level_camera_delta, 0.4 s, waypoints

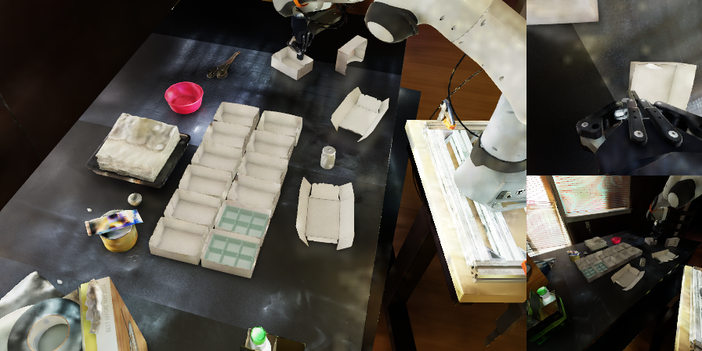R 132 883 1313, 2 100 -1, -69 1 -72, 3. Camera 916, 0 76 65, 100 0 0

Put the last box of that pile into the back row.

R497467500501500502497
